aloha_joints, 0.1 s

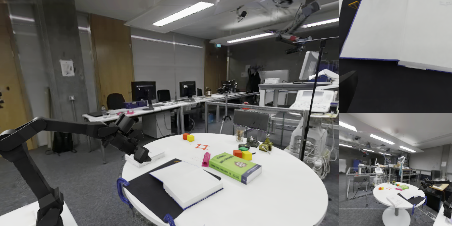R joints -10 75 57 -25 -4 -4, 374 -53 220, 73 -6 -69, -8 -100 1, 86. Camera -35 -651 564, 69 70 -20, 71 -70 -4
[-0.172, 1.313, 0.995, -0.441, -0.066, -0.069, 1.00]

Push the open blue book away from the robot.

[-0.254, 1.438, 0.895, -0.229, -0.092, -0.090, 1.00]
